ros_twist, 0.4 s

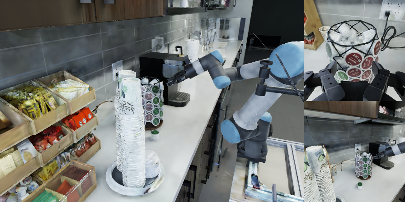R 472 23 263, 82 27 -51, 30 -95 -2, 70. Camera 66 1139 645, 39 -84 -39, -91 -42 0

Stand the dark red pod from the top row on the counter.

twist: {linear: {x: 0.009, y: 0.001, z: -0.004}, angular: {x: -0.01, y: -0.06, z: 0.04}}
gripper: {position: 0.070}
